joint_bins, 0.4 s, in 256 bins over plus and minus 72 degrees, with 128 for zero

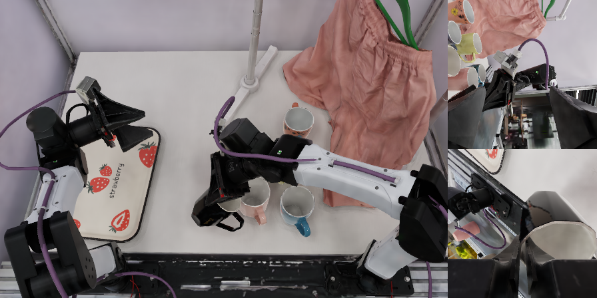R joints 56 91 71 -32 -18 48, 147 71 165, 5 66 -75, 29 -72 -63, 7. L joints 19 70 36 40 82 -88, 273 215 288, 45 -89 2, -11 -4 99, 83. Camera -170 17 948, 50 3 -87, 1 -100 -3

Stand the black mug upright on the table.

141 151 158 99 149 123 0 145 122 124 128 126 125 255
